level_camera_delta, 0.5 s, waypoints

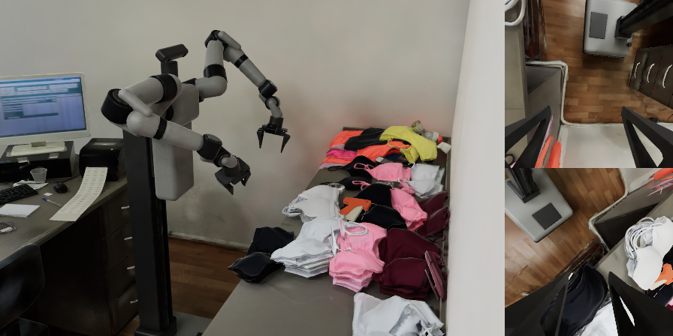R -52 666 1631, 16 86 48, 77 -42 49, 50. L 80 679 2106, -18 97 -15, -96 -14 24, 89. Base. Camera 849, 0 34 94, 100 0 0

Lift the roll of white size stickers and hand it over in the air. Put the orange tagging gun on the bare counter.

R500500500500500500499 L500500500500500500499 B524506497
